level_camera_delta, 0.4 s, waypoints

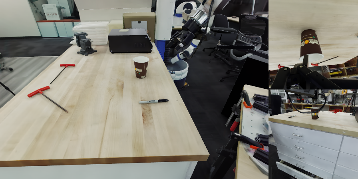R 197 246 750, -67 68 -28, 24 -16 -96, 88. Camera 408, -1 56 83, 100 1 0

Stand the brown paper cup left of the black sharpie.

R413598558500463544500
